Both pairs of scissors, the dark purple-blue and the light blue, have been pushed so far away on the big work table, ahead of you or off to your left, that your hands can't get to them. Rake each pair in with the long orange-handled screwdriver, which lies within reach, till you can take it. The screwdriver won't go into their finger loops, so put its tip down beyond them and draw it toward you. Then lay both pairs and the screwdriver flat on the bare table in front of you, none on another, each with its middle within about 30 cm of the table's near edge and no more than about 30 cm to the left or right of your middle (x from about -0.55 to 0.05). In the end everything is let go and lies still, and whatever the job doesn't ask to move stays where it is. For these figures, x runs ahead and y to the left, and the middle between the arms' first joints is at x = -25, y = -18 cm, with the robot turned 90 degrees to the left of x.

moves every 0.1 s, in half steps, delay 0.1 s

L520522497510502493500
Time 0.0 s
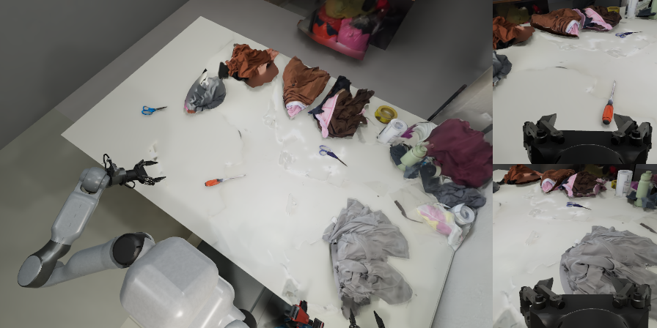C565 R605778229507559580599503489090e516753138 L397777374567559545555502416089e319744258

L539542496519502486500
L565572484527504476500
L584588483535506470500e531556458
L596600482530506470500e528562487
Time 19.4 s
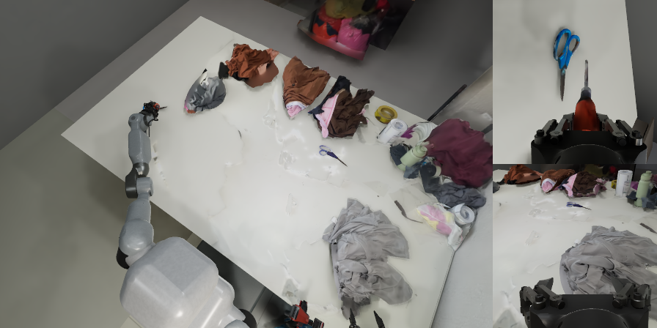C565 R605778229507559580599503489090e516753138 L360811498498558581475421556034e378770348

hold
L499504498
L498506494
L500506493
L500506493
L504506495
L502508493
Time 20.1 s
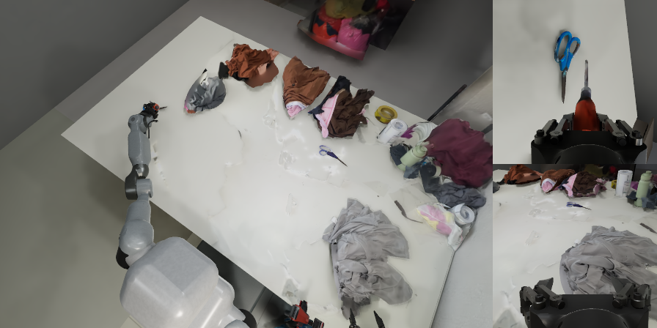C565 R605778229507559580599503489090e516753138 L359812497498558581475421556034e378772347

L504508495
L501510494
L502508493
L502506496
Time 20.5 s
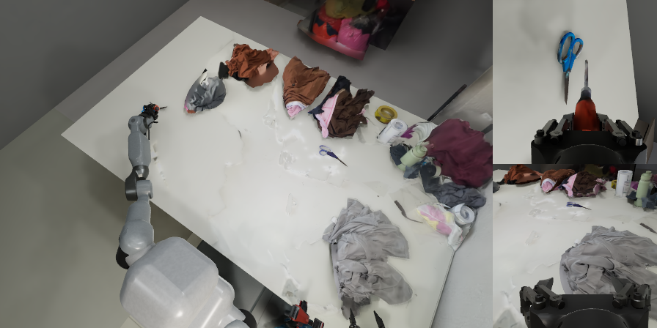C565 R605778229507559580599503489090e516753138 L359813495498558581475421556034e377773346

L502506496
L502510496
L502512496
L503510498
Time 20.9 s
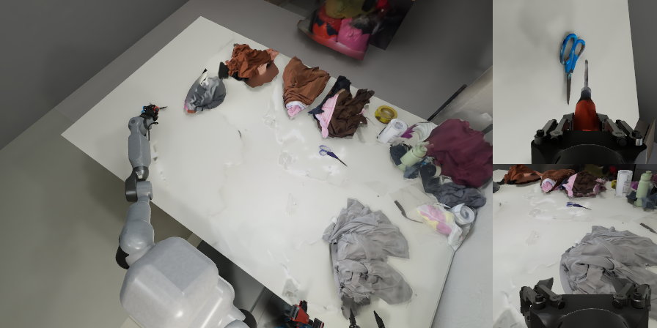C565 R605778229507559580599503489090e516753138 L359814495498558581475421556034e377774345

L503510498
L503512498
L503514498
L502512499
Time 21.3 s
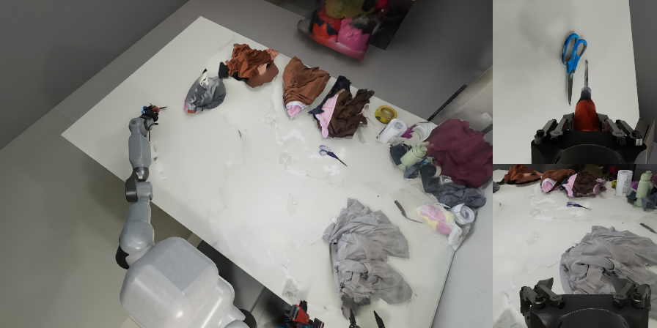C565 R605778229507559580599503489090e516753138 L359815494498558582475421556034e377774345

L502514499
L502514499
L504512499
L504510499
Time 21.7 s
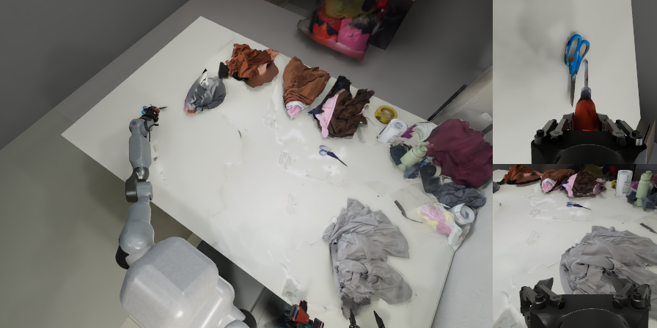C565 R605778229507559580599503489090e516753138 L358817494498558582475421556034e377774345

L504512499
L504516499
L503518498
L505518496
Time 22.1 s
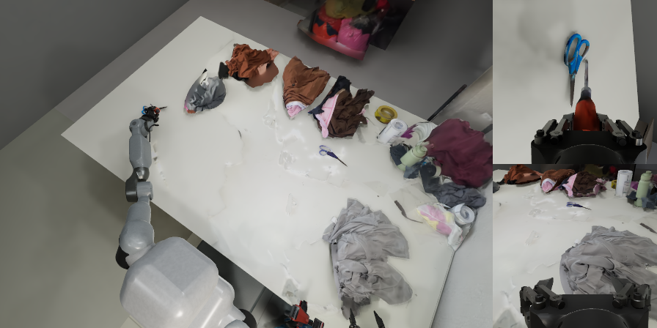C565 R605778229507559580599503489090e516753138 L359817495498557582475420555034e377775345

L500500500500500500490
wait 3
L500502480
L500502463
L496502451
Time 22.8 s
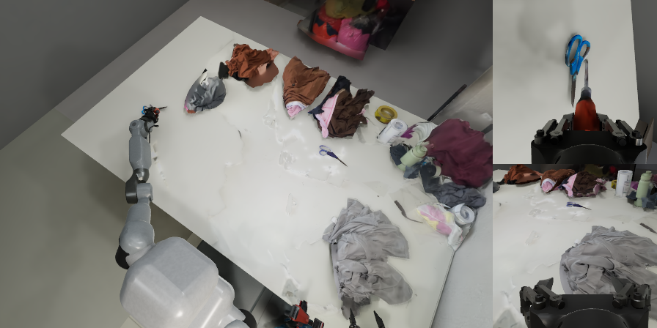C565 R605778229507559580599503489090e516753138 L358817491498557582475420555034e376778341

L493500443
L490500438
L489502434
L490502433
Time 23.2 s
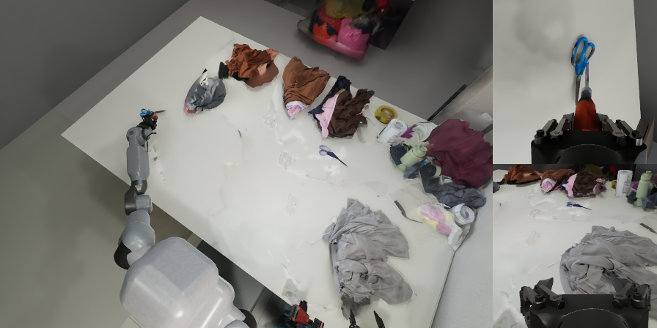C565 R605778229507559580599503489090e516753138 L357818481498557582475420555034e373787331

L490502433
L492500431
L489500431
L490500435
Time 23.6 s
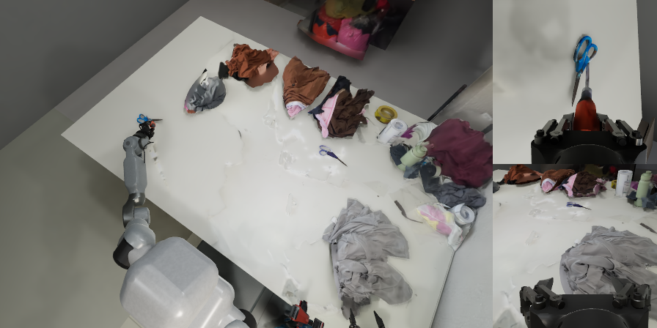C565 R605778229507559580599503489090e516753138 L355818466498557582475420555034e370795318

L490500438
L493500463
L496500488
hold
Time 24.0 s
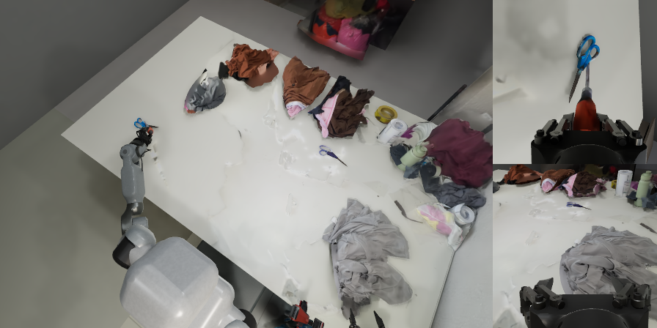C565 R605778229507559580599503489090e516753138 L354818458498557582476420555034e369799310

hold
hold
L505500511
L511500522
L501500494
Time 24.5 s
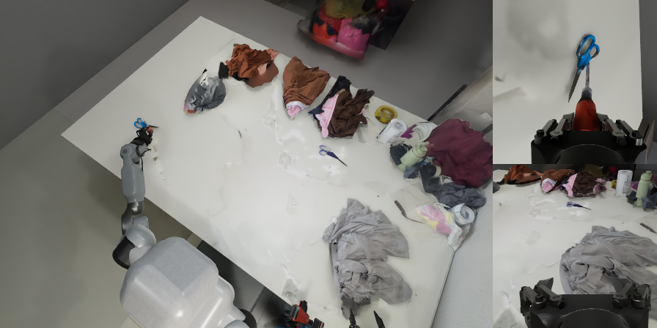C565 R605778229507559580599503489090e516753138 L355818460498557582475420555034e369799309

L486502461
L478502439
L477500435
L476500433
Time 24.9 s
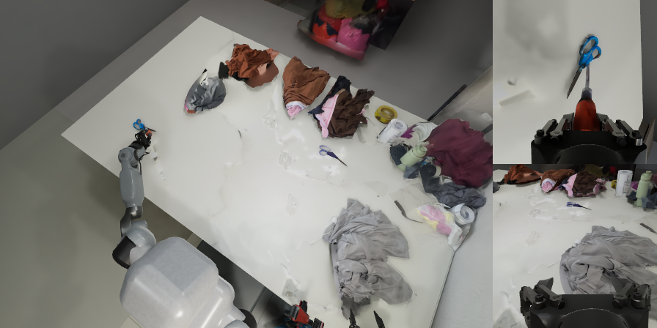C565 R605778229507559580599503489090e516753138 L352818450498557582475420555034e368801303

L477500435
L477500435
L477500435
L477500438
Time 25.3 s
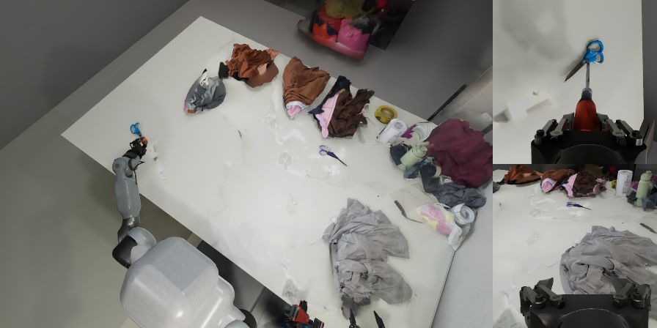C565 R605778229507559580599503489090e516753138 L348818437499557582475420555034e367803292

L479500441
L486500463
L493500488
hold
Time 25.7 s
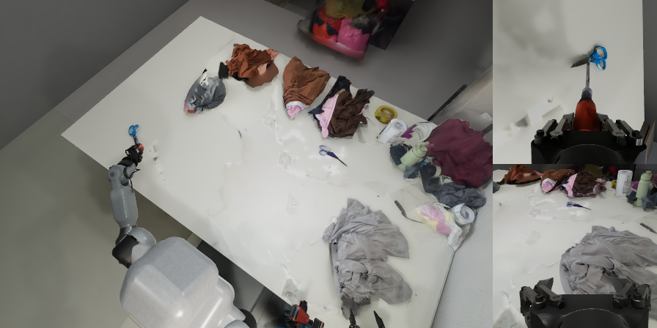C565 R605778229507559580599503489090e516753138 L345818430498557582475420555034e367804284

hold
hold
L513484483
L525466467
L535430460
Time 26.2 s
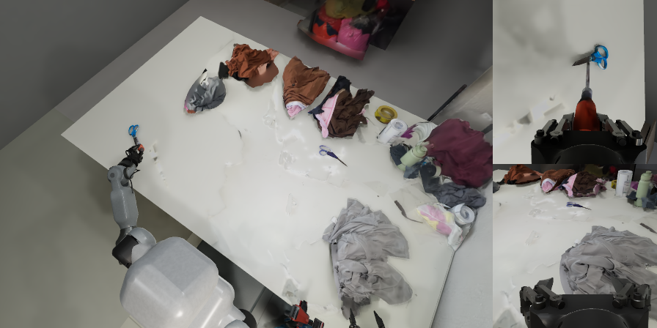C565 R605778229507559580599503489090e516753138 L348816426498558582475421556034e367805283

L538404457
L576428462507512512490
L612468463508520524490
L636510462506526528490
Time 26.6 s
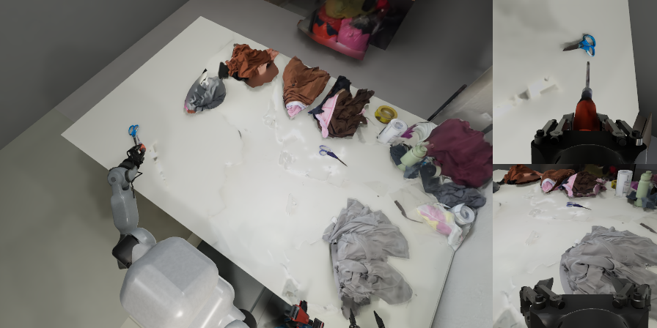C565 R605778229507559580599503489090e516753138 L361804418499556583485418555034e367805276

L637510467508526529490
L636516465507528530490e473484450
L637516464507528530490e460478462
L636518462506530532490
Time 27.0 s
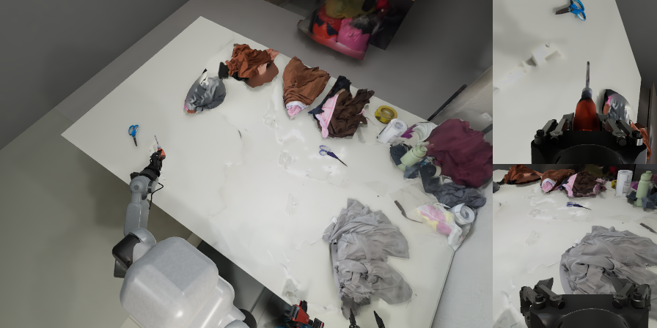C565 R605778229507559580599503489090e516753138 L387806412502551586513415551034e366804267

L640518462505530531490
L637516464508530531490
L640516465508532531490e475490521
L637520464506532532490e480494534
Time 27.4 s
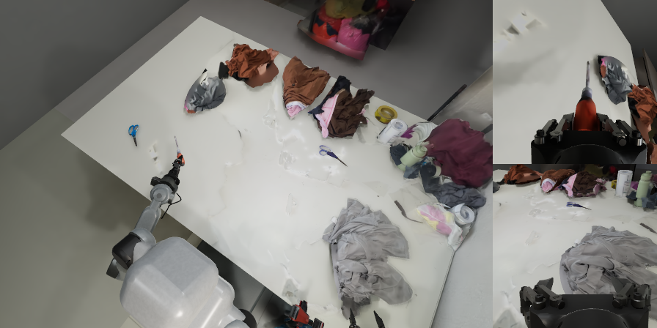C565 R605778229507559580599503489090e516753138 L411809405507548587539418542034e362802266

L637518464508532534490
L637518464508532534490
L637520464508532534490
L636520465508532534490
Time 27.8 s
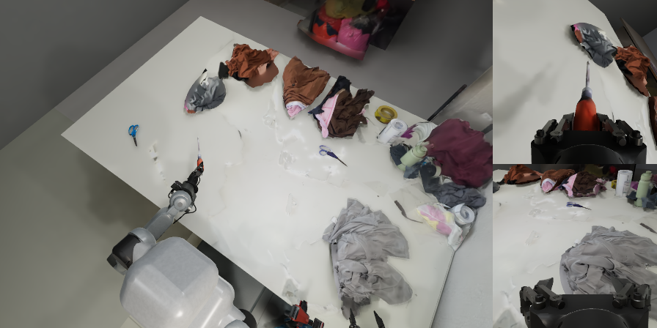C565 R605778229507559580599503489090e516753138 L441813398516546587569432524034e362802276

L636520465508532534490
L633520465508530534490e563524548
L633520465508530534490e573524543
L637520464506530532490
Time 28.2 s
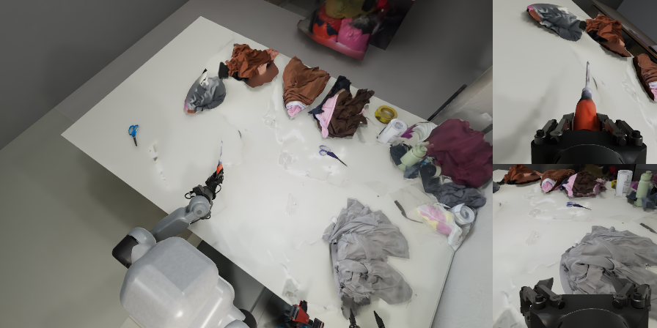C565 R605778229507559580599503489090e516753138 L464816391522546586586449505034e370806286

L634518466508528531490
L634518466508528531490
L633520465508528531490
L632518468508526531490
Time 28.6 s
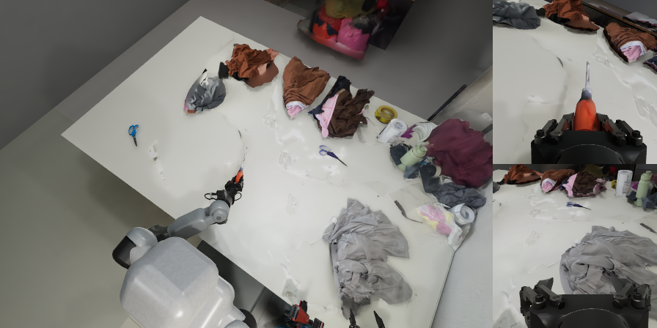C565 R605778229507559580599503489090e516753138 L495820383530548583594473482034e389808297

L631520466507526530490
L631518469507524530490
L628520468507524530490
L601538476507518522490e571478550
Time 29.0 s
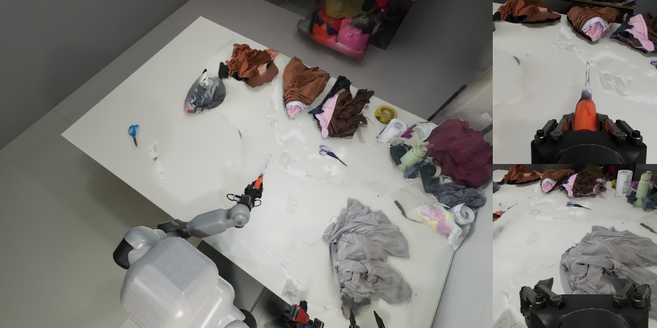C565 R605778229507559580599503489090e516753138 L521823376534551579593494464034e406807304

L570558484506512515490e543478548
L528570497504506509490
L508568501
L498552504
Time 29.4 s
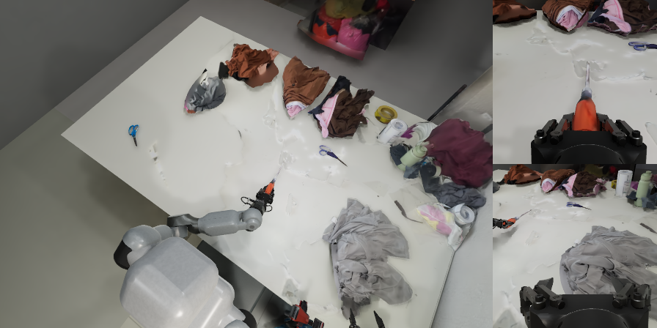C565 R605778229507559580599503489090e516753138 L531835374536551578591499459034e414805310

L496540501e497492517
L498520501501500502526e500492520
L498504504502500503526
L500500503501498502523
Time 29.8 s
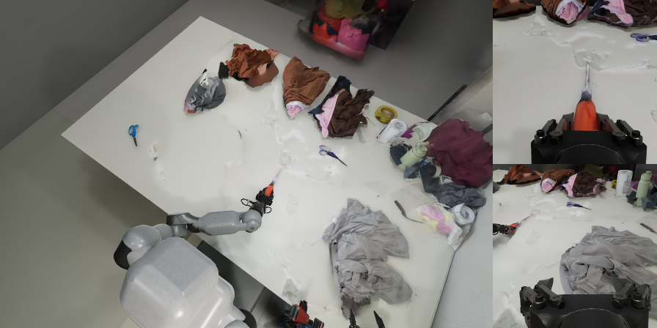C565 R605778229507559580599503489090e516753138 L530839374535552578591500459052e413804312

L500504500501500502508
L500504500
L497506500
L498504501
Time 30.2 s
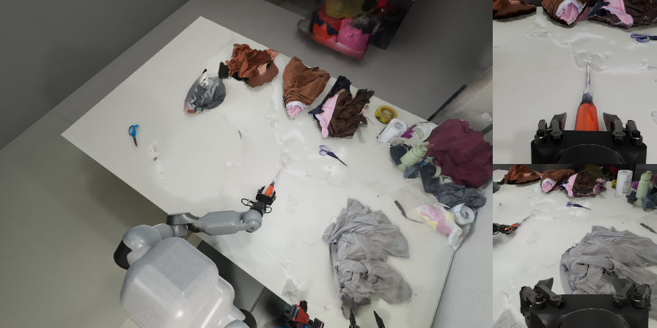C565 R605778229507559580599503489090e516753138 L530839374535552578591500459059e413804312

hold
hold
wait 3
L500470500
L500442500
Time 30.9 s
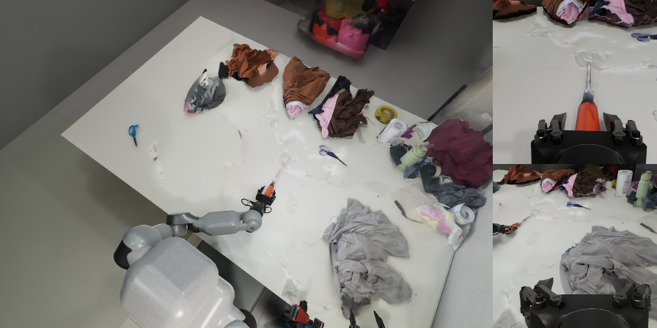C565 R605778229507559580599503489090e516753138 L530839374535552578591502459059e413804312

L475410513499496498500
L448400523498492497500
L411432541498490497500e439494525
L388472547495488496500e415494520
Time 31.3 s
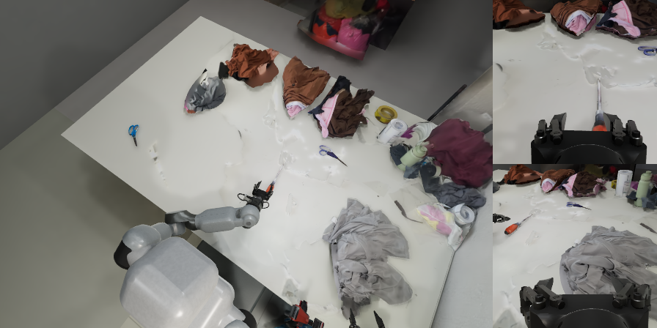C565 R605778229507559580599503489090e516753138 L520823378532553579593500462059e407803314

L371496554496486501500
L375496549494486499500
L373498550494486499500
L373496550496486498500
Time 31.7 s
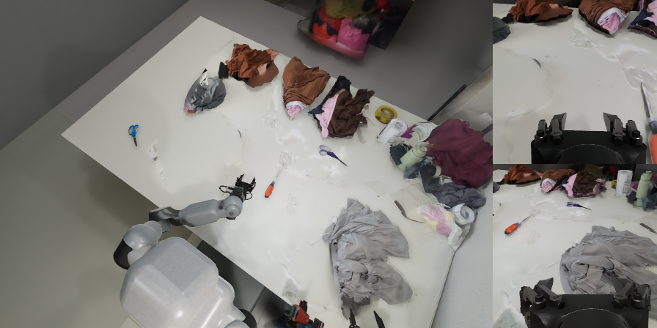C565 R605778229507559580599503489090e516753138 L494823389524556579596499472059e389801317

L376498551497486500500
L373500550496486501500
L373498550494486499500
L373496553494486499500e417470489
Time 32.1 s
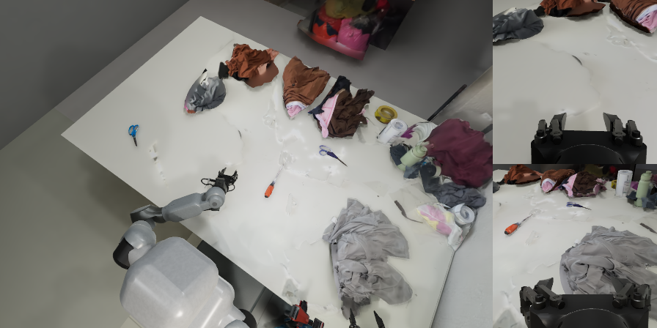C565 R605778229507559580599503489090e516753138 L469824399516559579598498481059e371796316

L375498552496486501500
L373498550496486501500
L373498550497486500500
L373498553497484500500
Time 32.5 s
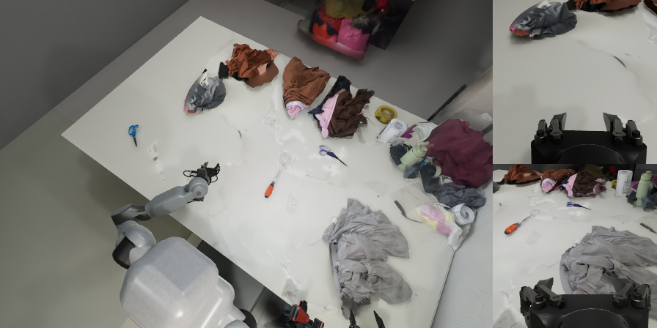C565 R605778229507559580599503489090e516753138 L443824410509562578600498490059e355788314

L372502552496484501500
L369502554496486501500e430434499
L367502552494486502500e434430501
L366500554494484502500
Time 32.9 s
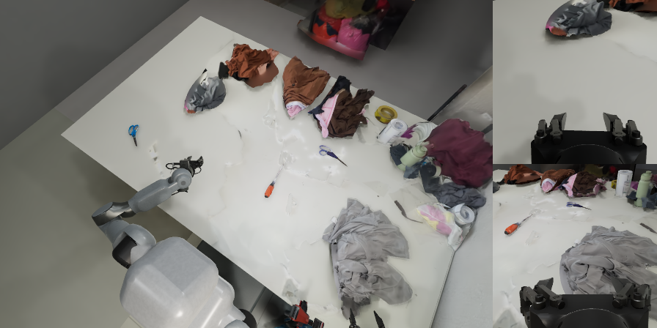C565 R605778229507559580599503489090e516753138 L418825420502565576600497500059e342777313

L369502554496484501500
L367502555496484501500
L366502554494484502500
L366502554495484504500
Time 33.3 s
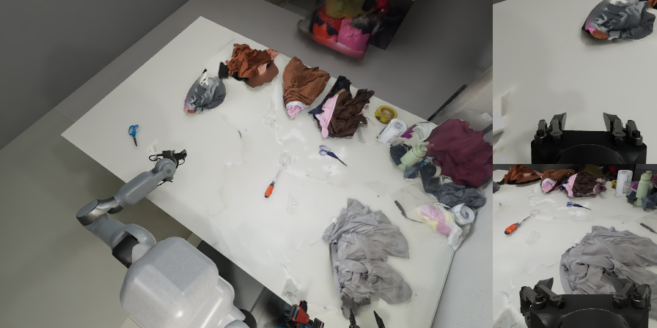C565 R605778229507559580599503489090e516753138 L396825429495567574600497509059e334768313

L367502552496484501500e473446507
L366504551496484501500e475444511
L363500553495484504505
L363504550494484502505
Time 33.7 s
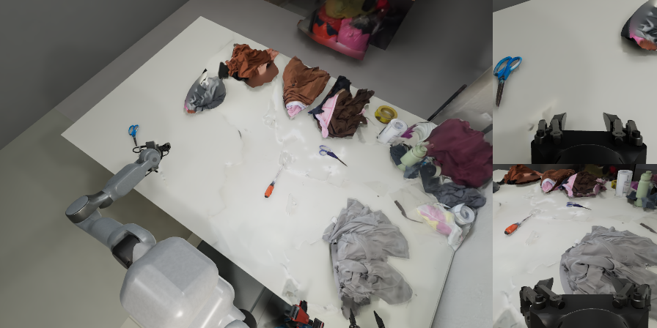C565 R605778229507559580599503489090e516753138 L368826441487570570598499520060e330758315

L365502552496484501500
L366500554496484501500e498454531
L365500552496484501500e504452539
L362500552494484502500
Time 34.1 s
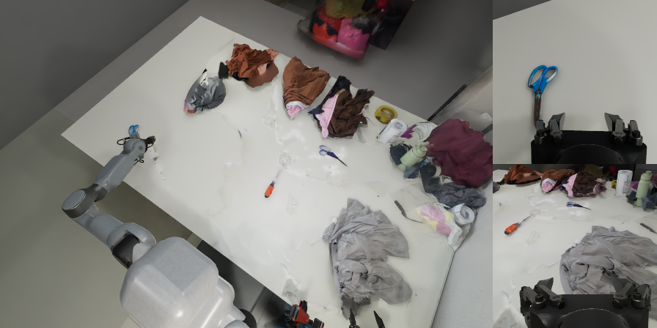C565 R605778229507559580599503489090e516753138 L345826451481572567596499528063e330753319

L371518544493486500500
L380526543496486501500
L425552523497488500500
L466566508499494498500
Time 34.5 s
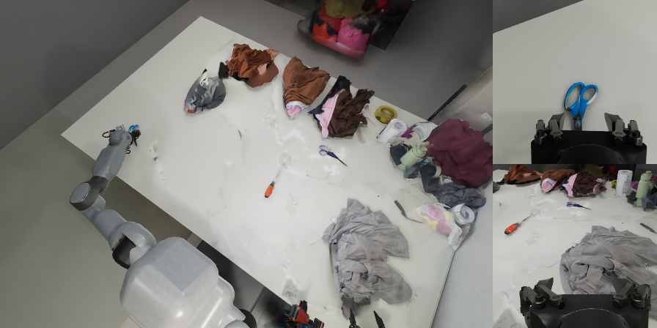C565 R605778229507559580599503489090e516753138 L322830460475574563593501536063e335753326

L493546500e515512511
L494514499e503496508
L497494502
hold
